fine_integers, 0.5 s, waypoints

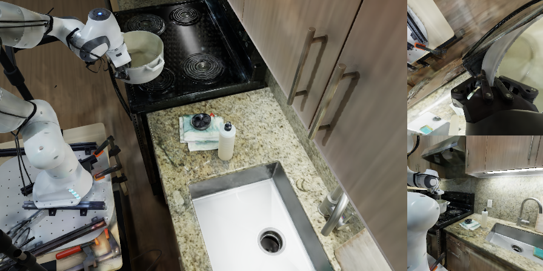R 292 333 186, 10 16 -98, 52 83 18, 7. Camera 312 -738 1149, 17 57 -80, 96 -28 0
29249,33308,18567,8523,29570,2743,712

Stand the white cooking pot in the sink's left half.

31417,14606,22211,7964,29783,2698,1
